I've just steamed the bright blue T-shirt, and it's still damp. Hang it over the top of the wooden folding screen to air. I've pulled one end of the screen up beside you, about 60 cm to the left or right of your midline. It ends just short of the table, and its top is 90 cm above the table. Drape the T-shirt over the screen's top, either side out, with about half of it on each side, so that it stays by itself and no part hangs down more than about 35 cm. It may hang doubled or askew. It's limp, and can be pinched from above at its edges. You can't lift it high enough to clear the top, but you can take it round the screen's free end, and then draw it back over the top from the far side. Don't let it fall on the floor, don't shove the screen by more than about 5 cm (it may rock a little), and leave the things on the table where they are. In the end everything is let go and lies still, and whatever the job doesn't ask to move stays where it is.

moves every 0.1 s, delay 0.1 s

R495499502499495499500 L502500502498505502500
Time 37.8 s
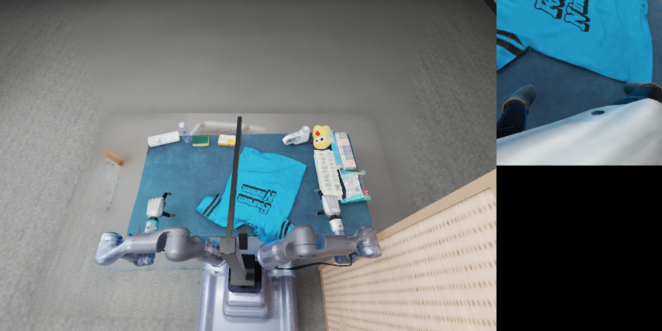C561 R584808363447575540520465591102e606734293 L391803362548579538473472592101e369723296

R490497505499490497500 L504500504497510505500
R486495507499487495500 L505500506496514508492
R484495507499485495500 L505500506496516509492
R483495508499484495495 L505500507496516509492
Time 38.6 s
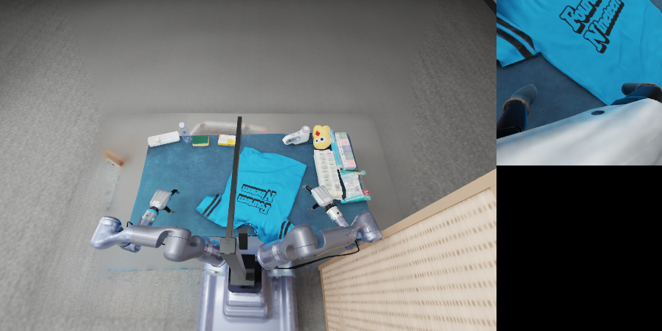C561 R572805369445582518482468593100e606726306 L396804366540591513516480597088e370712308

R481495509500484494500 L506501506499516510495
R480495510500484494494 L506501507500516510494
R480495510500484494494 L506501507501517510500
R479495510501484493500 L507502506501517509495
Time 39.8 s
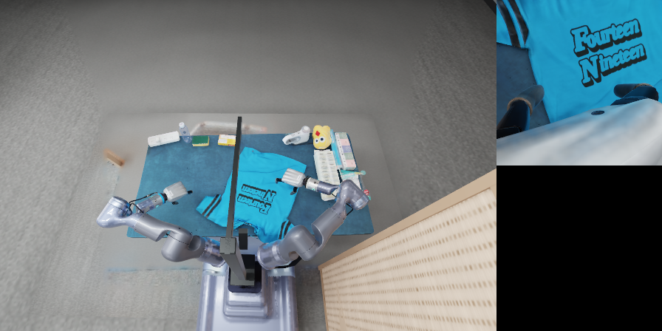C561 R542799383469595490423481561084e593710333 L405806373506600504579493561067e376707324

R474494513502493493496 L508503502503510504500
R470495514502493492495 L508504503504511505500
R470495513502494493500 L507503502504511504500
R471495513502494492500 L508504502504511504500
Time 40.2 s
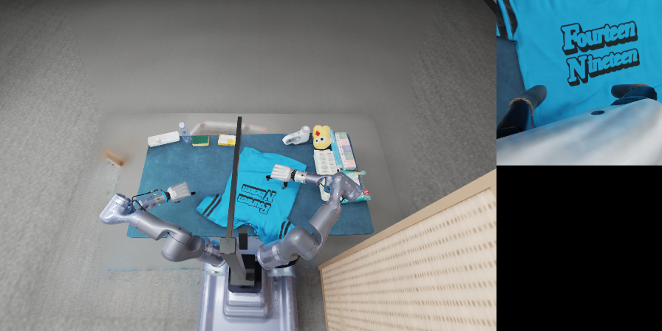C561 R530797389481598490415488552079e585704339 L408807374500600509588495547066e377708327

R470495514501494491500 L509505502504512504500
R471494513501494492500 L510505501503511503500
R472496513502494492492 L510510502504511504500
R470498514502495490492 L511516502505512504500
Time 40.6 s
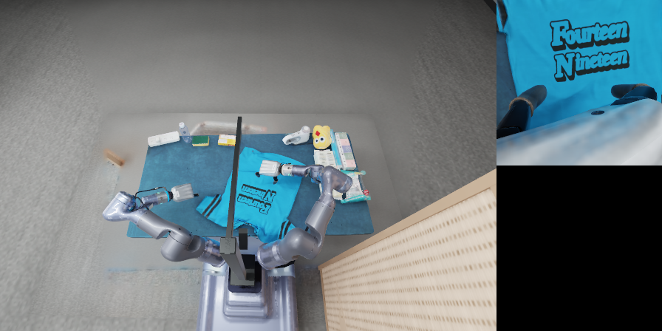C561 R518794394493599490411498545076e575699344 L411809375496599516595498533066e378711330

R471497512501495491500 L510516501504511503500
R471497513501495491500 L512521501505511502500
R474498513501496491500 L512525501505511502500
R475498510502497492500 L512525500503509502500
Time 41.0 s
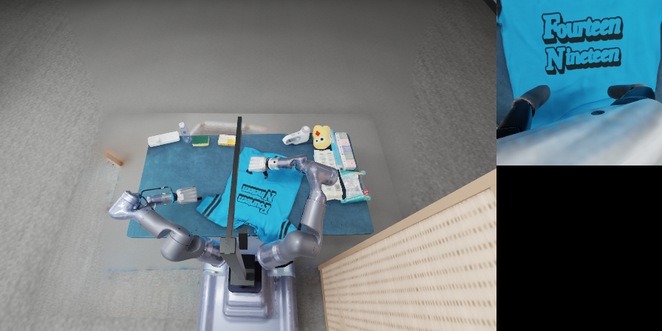C561 R506793400506599491409509540070e563696348 L415817376494597524599502517066e380717333

R485500507501498495500 L509516501502506501500
R488500506500498496494 L507513500502505500500
R490500505501499496494 L506513500502504500500
R489499503501498497500 L506512499501503500500
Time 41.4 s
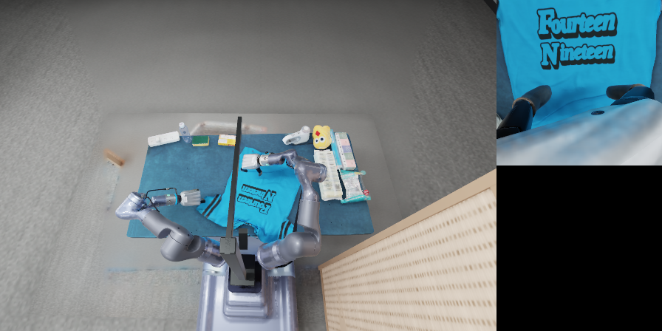C561 R500793403513599492409515538065e554695350 L418824376495596528600503508066e382725335

R493500503500499497500 L505510499501503500500
R494500503 L504508499
R494500502500499498500 L503506499501502500500
R495501502 L502506499
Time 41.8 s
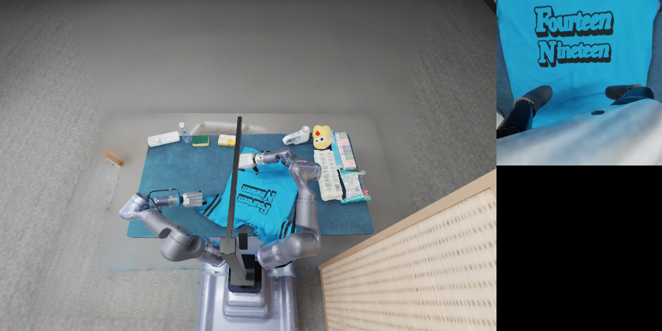C561 R497792405517598492409518537064e549694351 L419828376496595529600503505066e383729336

R494500502500499498500 L503506499501502500500
R495500501 L503506499
R496500501 L502504499
L501502499
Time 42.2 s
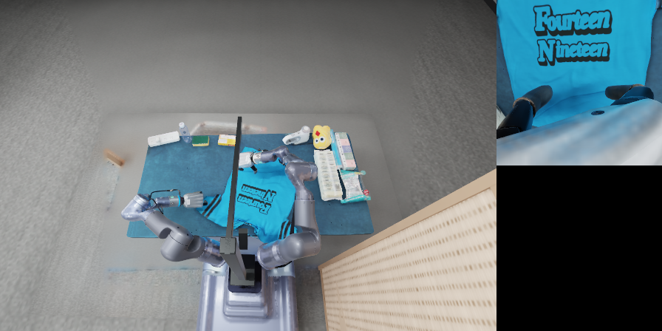C561 R495792406518598492409520537064e546694351 L420830376496595531600503503066e383732336

hold
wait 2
L501510499
L501518499
L501515498
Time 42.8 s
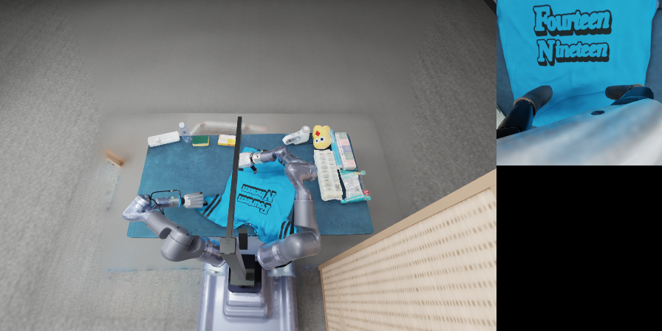C561 R495792406519598492409520537064e546694351 L420832376496595531600503503066e384735335

L501512498
L501512500
L501509499
L501506499
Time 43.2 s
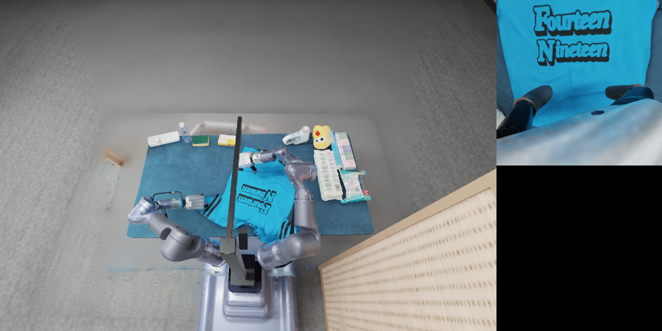C561 R495792406519598492409520537064e546694351 L420837376496595531600503503066e386741335

L500506499
L501506499
L501504498
L500503499500500501482
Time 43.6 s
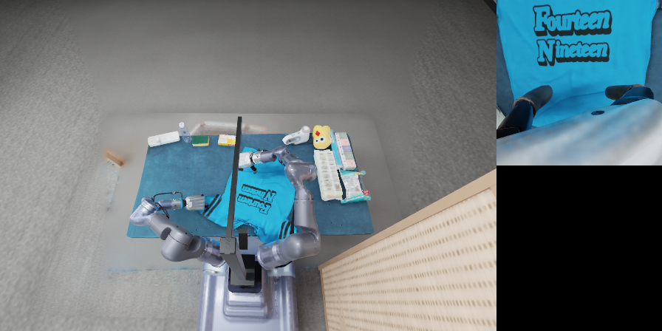C561 R495792405519598492409520537064e546694351 L420840376496595531600503503066e387744334

L499502500500500501482
L499502500500500500480
L499502501500500500486
L500503500499500500481
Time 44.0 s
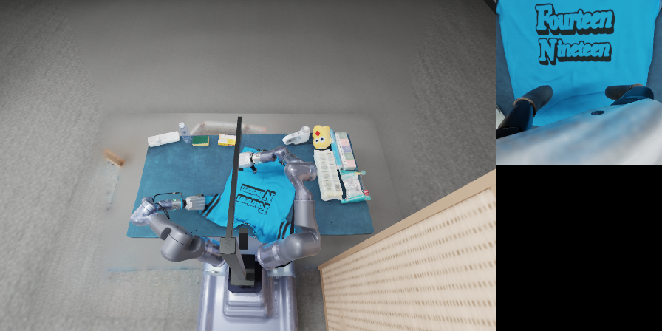C561 R495792405519598492409520537064e546694351 L420840376496595531600503503035e387745334

L500503500500500500486
L500504501500501500481
L500505501500500500486
L500503501500500500492
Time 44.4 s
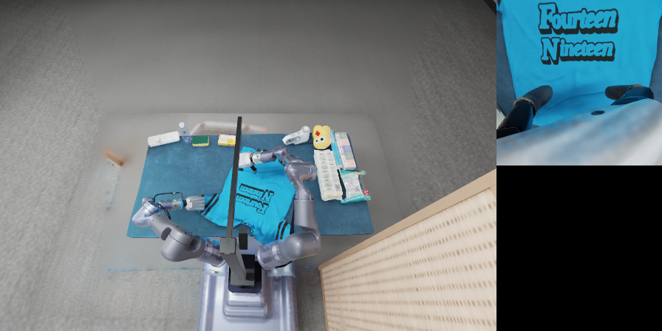C561 R495792405519598492409520537064e546694351 L420842377496595531600503502013e388747334

L500501500500500500492
L500501501500500500493
L500501500
hold
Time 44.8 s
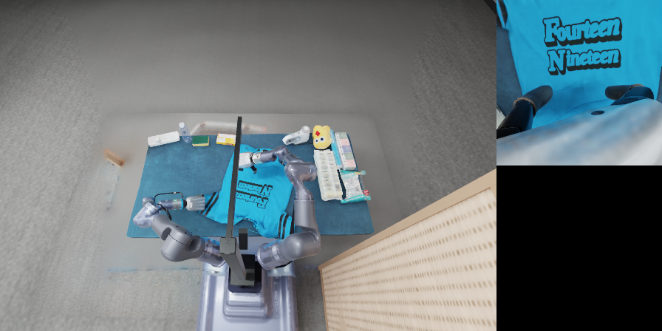C561 R495792405519598492409520537064e546694351 L420842377496595531600503502010e389748334

hold
hold
L501491499500502500495
L502482499500504499496
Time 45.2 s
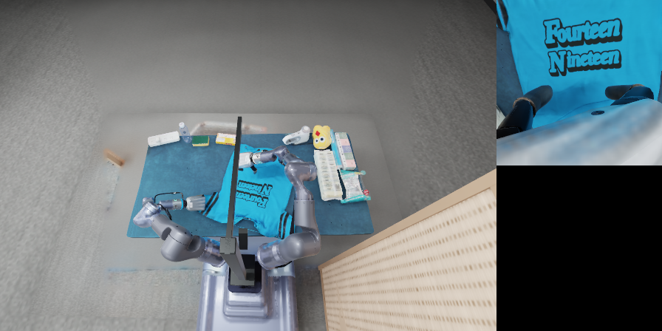C561 R495792405519598492409520537064e546694351 L421842376497595531600503502009e389747334

L504473500500506499496
L507468498500507498497
L509462497501507498500
L511458495501508498500
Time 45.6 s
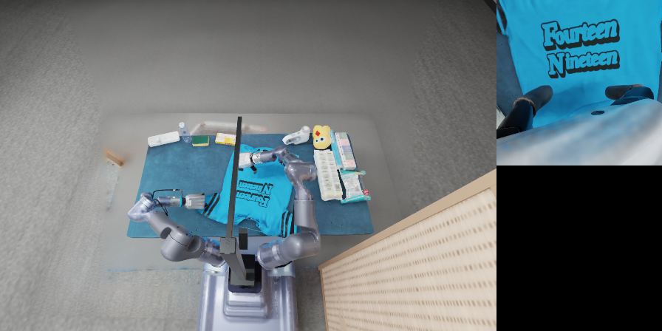C561 R495792405519598492409520537063e546694351 L423831375501595530600501494001e387737337

L513456494500508498500
L515455494500508498500
L517456492500508499500
L519457492500507499500
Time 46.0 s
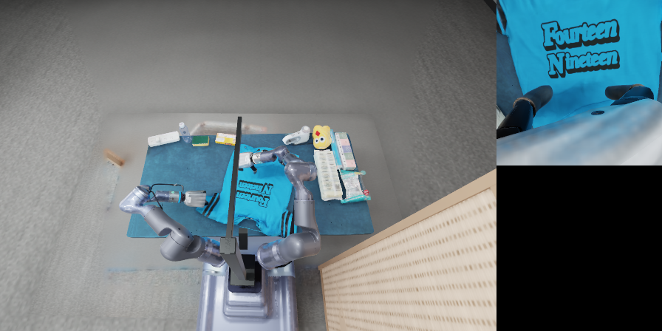C561 R495792405519598492409520537063e546694351 L429814372507595530598498483001e386720340

L520459491500506499500
L521460490500506499500
L522463490500505499500
L522466490501504499500
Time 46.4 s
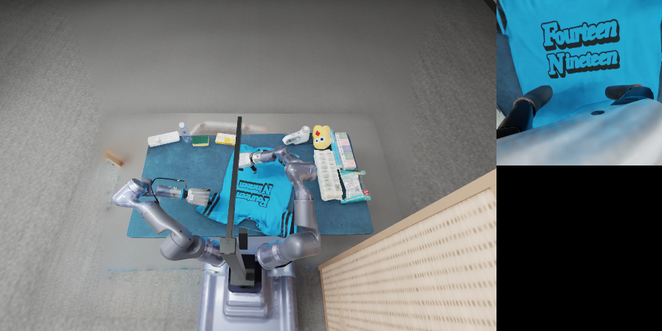C561 R495792405519598492409520537063e546694351 L437799368511595528597496475001e388706340

L520472491501504499500
L518476493501503500500
L510486497
L503495500
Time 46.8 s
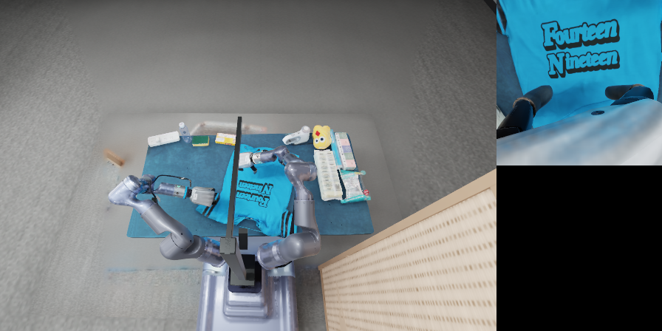C561 R495792405519598492409520537063e546694351 L446787364514595528595495471001e391694338

hold
hold
hold
R510500497501499501500 L515503497499501499533
R520500494501499503500 L529507493498502500533
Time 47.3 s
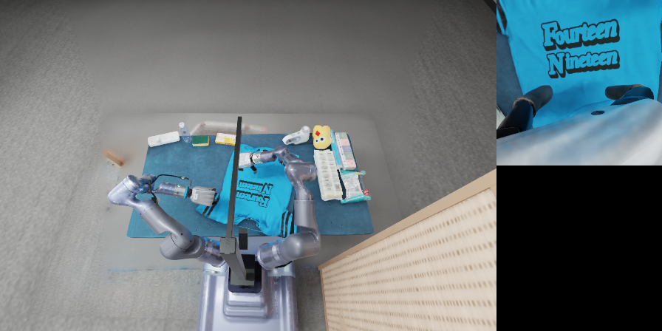C561 R495792405519598493409520536063e547694351 L447787364513595528595495470005e391693338

R517499495 L523505494498502500518
R516498496500501503500 L523505495498501500509
R518498494502499504500 L530508494498501500507
R524500494501500504500 L534508492497502499505
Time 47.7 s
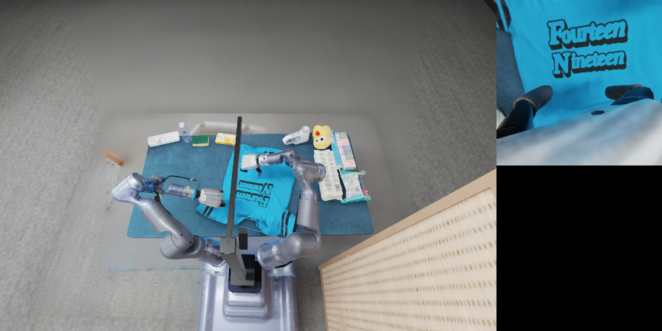C561 R502792403515599495408516535063e554694350 L457790361513596525595495469027e394694341

R523499493500500504500 L533509492497502500508
R524499492501500504500 L534509491497502500507
R525499492501500505500 L534508491497502499505
R525499492501500505500 L534509492498502500508
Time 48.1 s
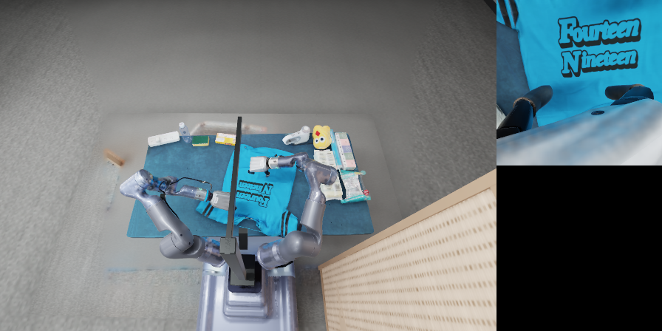C561 R512792400510599497406511534063e564694348 L470793358514597521594494467031e398697346

R526499492501499504500 L536509491498502500507
R525499492501499504500 L535509491497502500505
R526499493501499504500 L534509491497502500508
R526499493501500505500 L535509491497501500508
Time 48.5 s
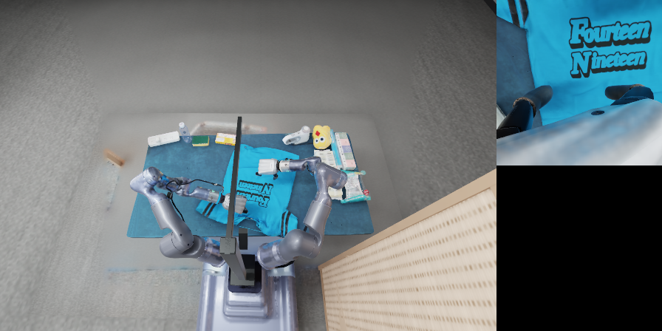C561 R521792396504600499405504532063e572696345 L484797355514597517594493465036e404702351

R526499493501499504500 L534509490497501500505
R526499493501499504500 L534509490497502500508
R526499493502499504500 L535509491497502500508
R526500492501499504500 L534509491497502500505
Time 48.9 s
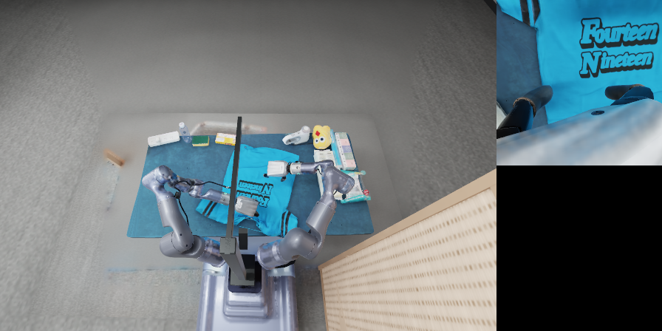C561 R531792393498600501405498530063e579699342 L498801351514598513593492464041e412708356

R526500492501499504500 L534509491498502500507
R526501492501499504500 L535509491498502500508
R525501491501499504500 L534509491497502500506
R524501491501499504500 L534509491497502500507
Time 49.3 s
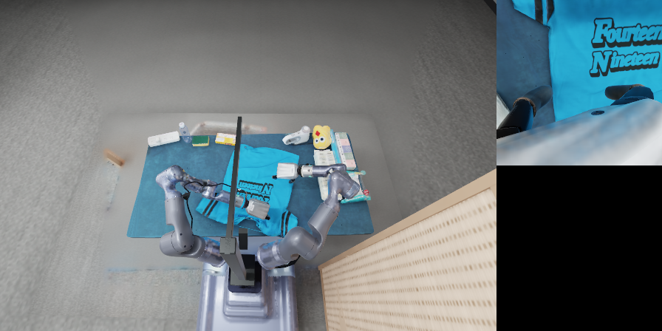C561 R542791390492600503404491528063e585704339 L511805348513599510592491462046e421714359

R521501492500499504500 L532508492498502500507
R518501493500499503500 L527507492498502500505
R513501494 L521506494
R511501496500500502500 L517504495499501500507
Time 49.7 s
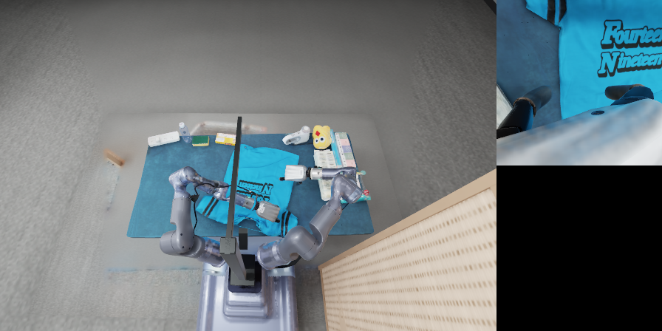C561 R550791387487599504404487526063e588710338 L523808345513599506591490460049e432719361

R510500497 L514503496498500500507
R508501497500500502500 L512503497499500500505
R506500497 L510502497
R505500497 L508501498
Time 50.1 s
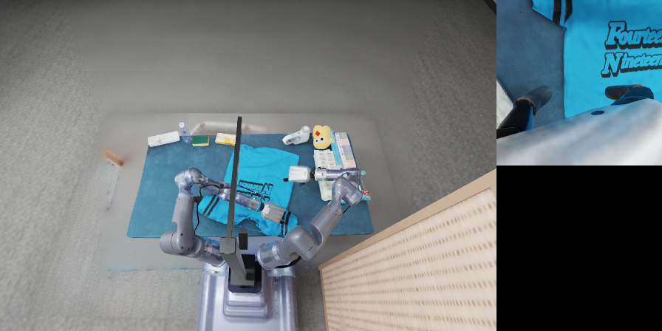C561 R553792386485599504405485526063e590713337 L528809344513599505591490460052e436721361

R505500499501500501500 L507501498499501500500
R505500499 L507502498
R504500498 L507502498
R504500499500500501500 L506501498
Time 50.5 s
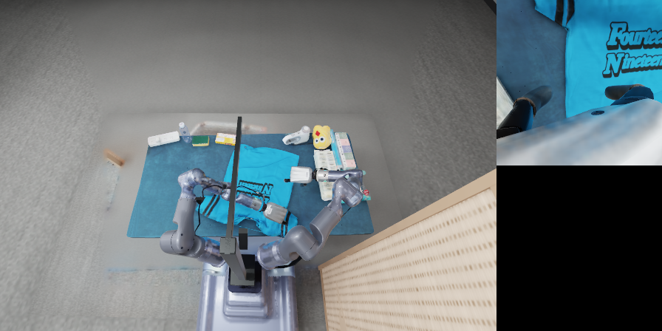C561 R555792385484599504405484526063e590714336 L531810343513599504591490460052e439722360

R503501499 L504500498
L502500499
hold
hold
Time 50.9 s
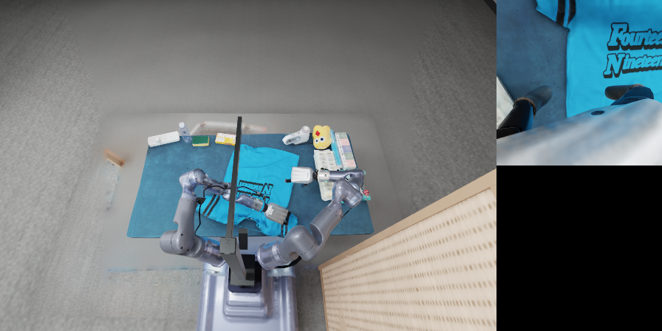C561 R556792385484599504405483525063e591716336 L532811343513599504591490460052e441722360

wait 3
Le513491499
Le525483496
Le530482494
L501499502e533483491
L501499503
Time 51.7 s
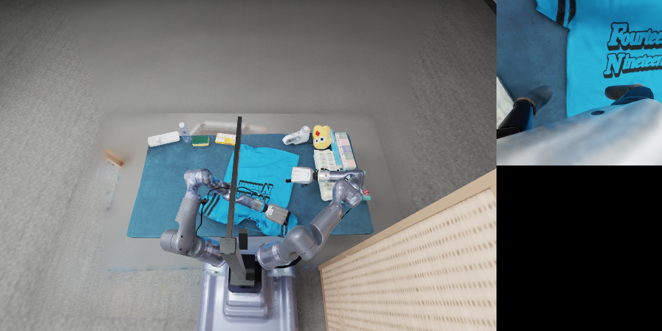C561 R556792385484599504405483526063e591716336 L532811342512599502591490460052e448718359

L501498504
L501499505
L501498504
L500499503
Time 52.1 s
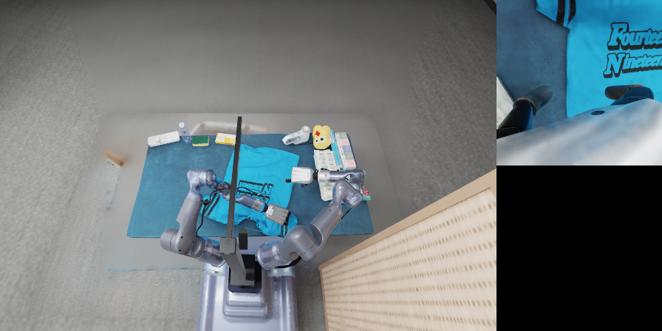C561 R556792385484599504405483526063e591716336 L532811342513599503591490459052e451716358

hold
hold
hold
hold
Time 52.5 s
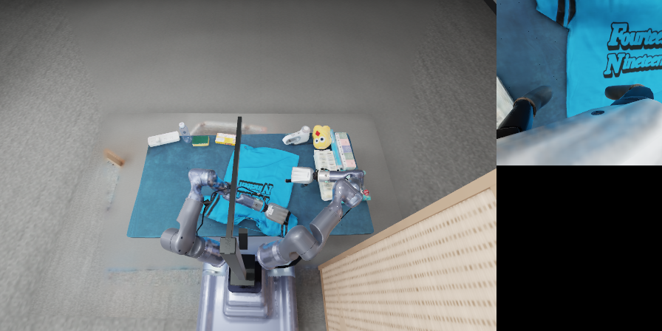C561 R556792385484599504405483526063e591716336 L532810343513599504591490460052e453715357

L512502497501498502500
L524504493503496504500
L530507488503495506500
L531511487503494507500
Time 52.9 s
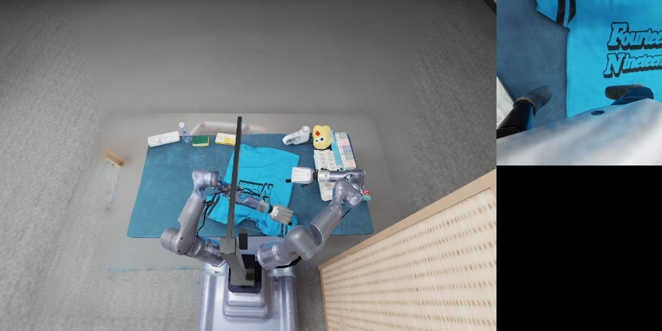C561 R556792385484599504405483526063e591716336 L539811342509599508593494463052e457715355

L521508490502496505500
L520511489500497505500
L526516492503496506500
L521513491502497504500
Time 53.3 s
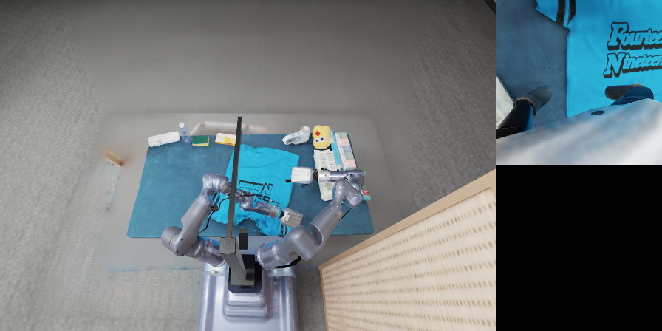C561 R556792385484599504405483526063e591716336 L549815339501599513595503469052e467716350

L517518490500497504500
L520525494502497504500
L515520492501498503500
L509522494
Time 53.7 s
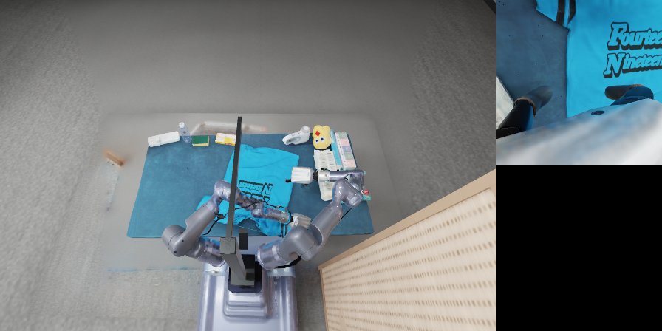C561 R556792385484599504405483526063e591716336 L557823336496599516596509473052e477722343

L510526497501499502500
L505519497
L501516496
L502518499
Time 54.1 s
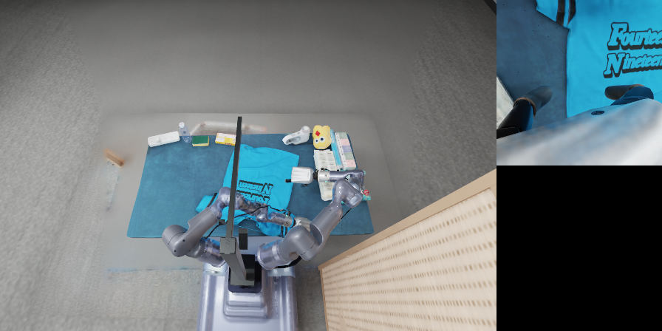C561 R556792385484599504405483526063e591716336 L561830335493598517596511475052e479729339

L500515499
L499512498
L500511500
L499509499
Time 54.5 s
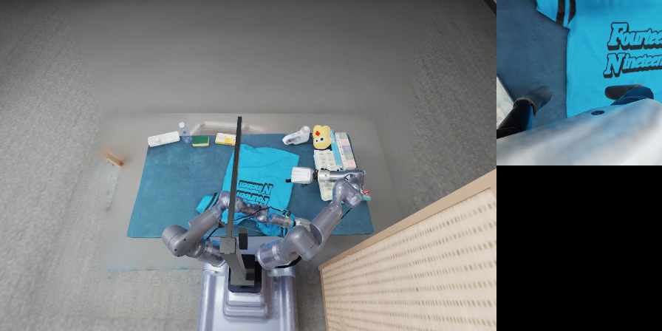C561 R556792385484599504405483526063e591716336 L561835335493598517596511475052e479735338

L499507499
L499507500
L498506500
L499505500
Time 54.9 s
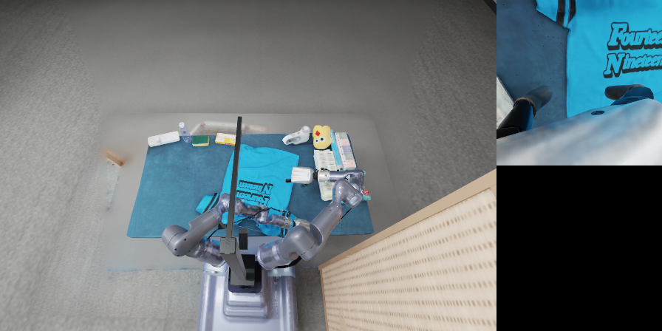C561 R556792385484599504405483526063e591716336 L561838335493598517596511475052e479738337

L500504500499500499489
L499504500500501500489
L499504500500501500481
L500503500500500500484
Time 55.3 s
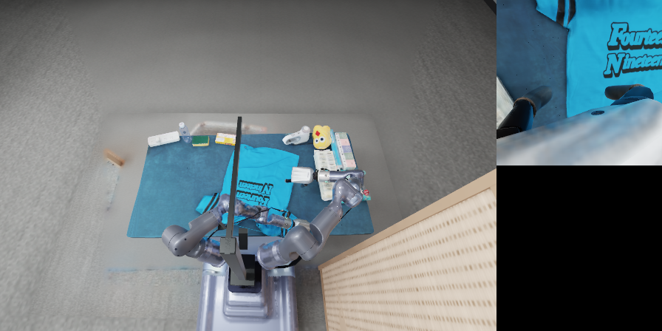C561 R556792385484599504405483526063e591716336 L561840335494599516596510474044e479739336

L500504500500500500481
L499505500500500500485
L499506500501500500481
L499506500500500500486
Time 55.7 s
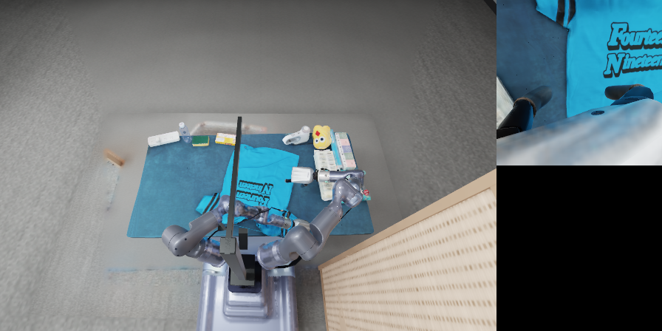C561 R556792385484599504405483526063e591716336 L561841335494598516596510474009e479741335

L499504500
L499502500
hold
hold
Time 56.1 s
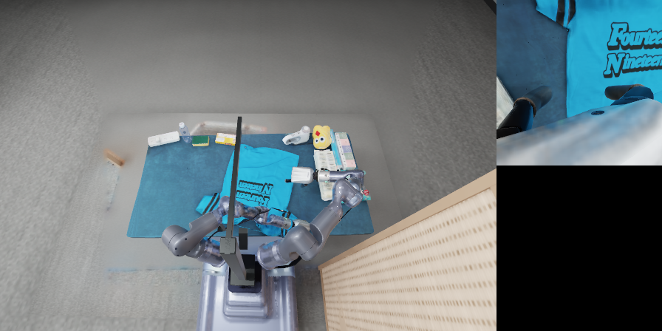C561 R556792385484599504405483526063e591716336 L561842336494598516596510474000e479742335

hold
hold
hold
hold
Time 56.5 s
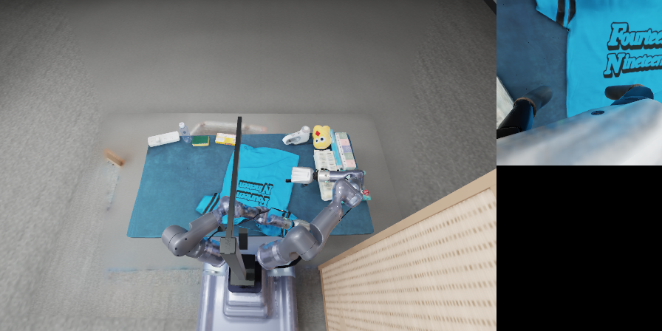C561 R556792385484599504405483526063e591716336 L561842335494598516596510474000e479742335

hold
hold
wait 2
L499495500500500500520
L498490500500500500520
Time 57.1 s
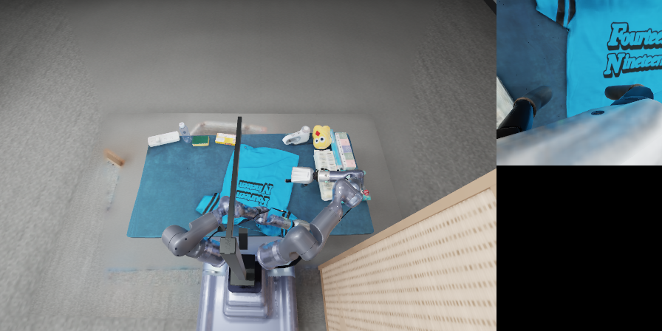C561 R556792385484599504405483526063e591716336 L560842335494598516596510474002e479742335

L500490502500499500534
L501493502500499500527
L500499501499499500514
L500502501500500500505
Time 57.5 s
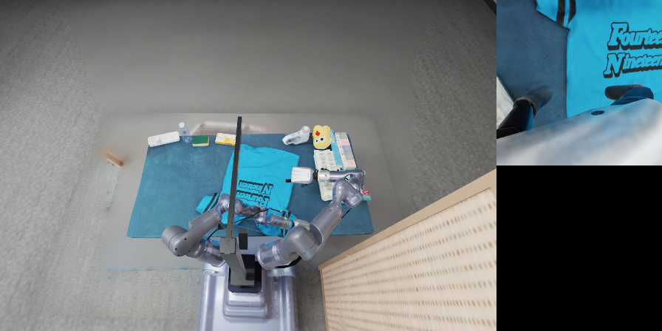C561 R556792385484599504405483526063e591716336 L560839335494599516596510474033e478739337

L500503502
L500503500
L501503501500500500492
L500503501500500500492
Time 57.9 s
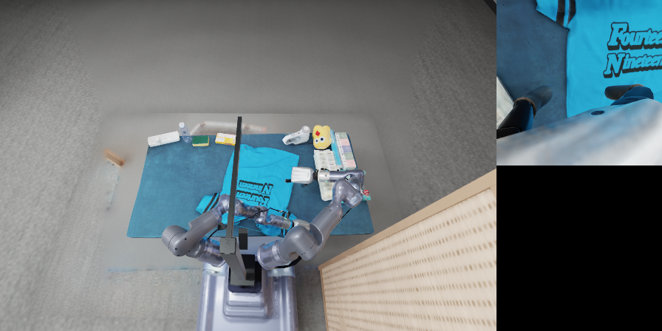C561 R556792385484599504405483526063e591716336 L560841335494599516596510474034e478740336

L500503502501500500483
L500503501500500500484
L500504501500500500481
L500505502501501500486
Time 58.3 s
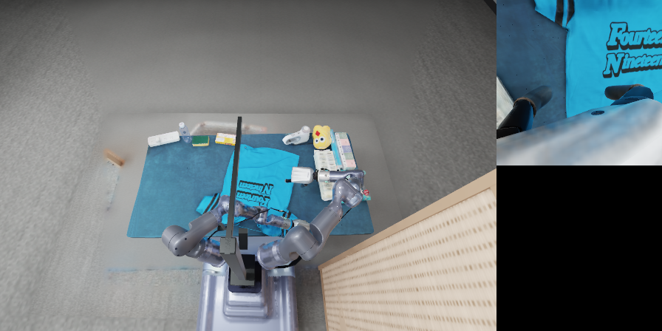C561 R556792385484599504405483526063e591716336 L560842335494599515596510475011e478741336

L500503501
hold
hold
hold
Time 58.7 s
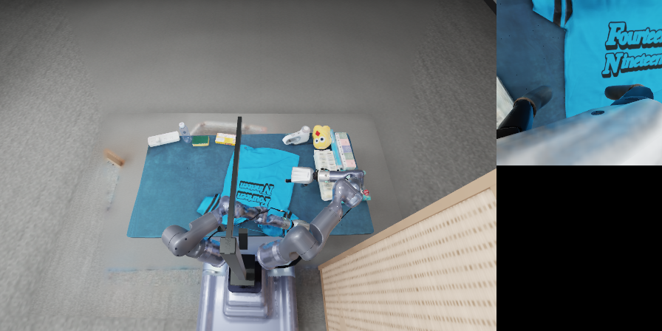C561 R556792385484599504405483526063e591716336 L560843335494599516596511474004e479742335

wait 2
L499494501
L497488501500500499500
L496482503
L495480503498499498500
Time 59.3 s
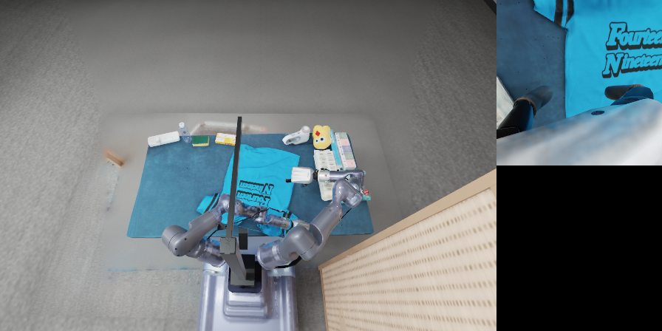C561 R556792385484599504405483526063e591716336 L559840335494598517596510473004e478739337

L495480503498499498500
L495481503499499498500
L498488502
L500496502
